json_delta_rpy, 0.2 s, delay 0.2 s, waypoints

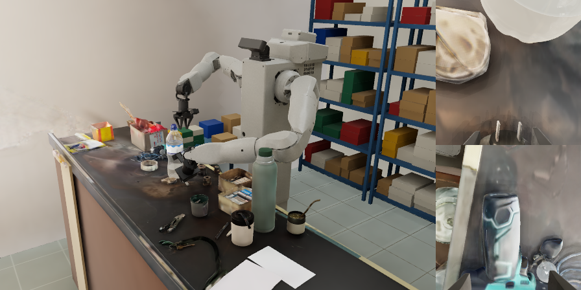R 324 -361 177, 13 20 -97, 96 21 17, 50. L 510 -37 29, -11 -58 -81, -98 -7 19, 32. Camera 1366 1490 844, -53 -77 -34, -82 57 0

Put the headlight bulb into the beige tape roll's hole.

{"right": {"position": {"x": 0.7, "y": -0.4, "z": 0.6}, "rotation": {"roll": 0.3, "pitch": 0.0, "yaw": 0.6}, "grip": 0.56}, "left": {"position": {"x": 46.1, "y": -19.7, "z": 30.5}, "rotation": {"roll": -4.1, "pitch": 3.0, "yaw": -14.0}, "grip": 0.28}}
